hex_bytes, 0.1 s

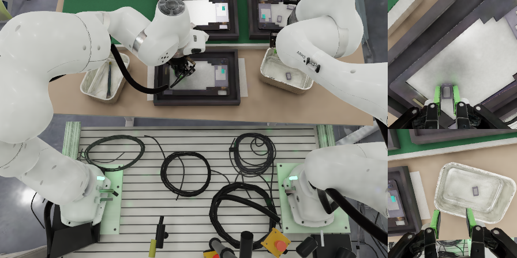R 286 811 527, -3 99 16, 100 5 -8, 38. L -54 939 514, 0 100 0, 76 0 -65, 16. Camera 973, 0 95 31, 100 0 0

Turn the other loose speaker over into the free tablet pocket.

8157567F88A179E9948537FD8017EC800800800FFF
